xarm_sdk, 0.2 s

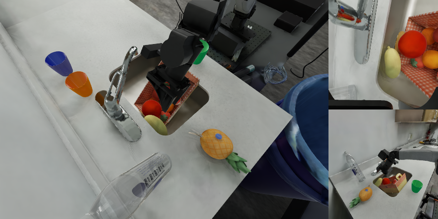R 587 133 90, 51 -8 -85, -85 -17 -50, 59. Camera 757 289 515, -30 -33 -89, -74 67 0
arm.set_servo_cartesian([586.8, 133.0, 90.1, -149.9, -9.0, -83.7])
arm.set_gripper_position(678)

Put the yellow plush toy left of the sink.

arm.set_servo_cartesian([591.1, 121.0, 48.9, -151.8, -7.9, -86.0])
arm.set_gripper_position(687)
